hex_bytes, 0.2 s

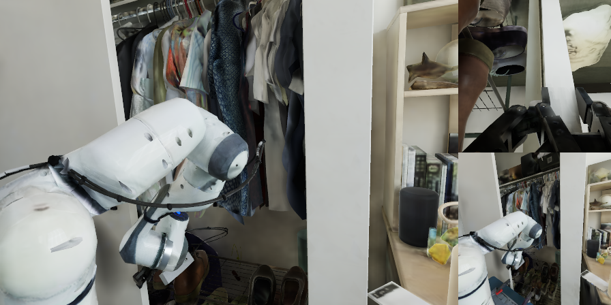R -347 599 874, -50 83 26, -47 0 -88, 34. Camera 481, -1 17 99, 100 7 0

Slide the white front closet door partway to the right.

8BB7ED78A8077FF80DFF1
